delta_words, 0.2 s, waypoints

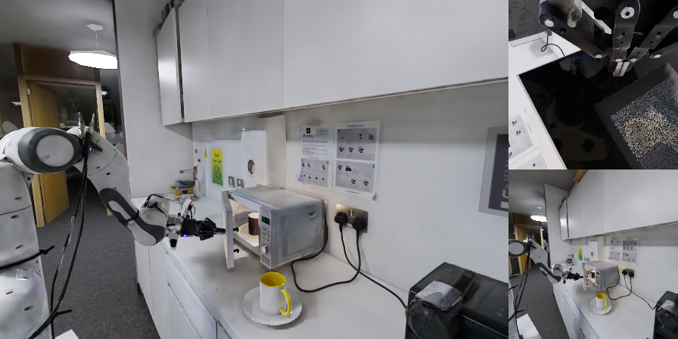R -134 393 976, 95 22 24, -31 82 48, 1. Camera 548, 0 14 99, 100 1 0

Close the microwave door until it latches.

R right 37 down 7 away 14 tipnear 8 ccw 4 tipright 2 close 1
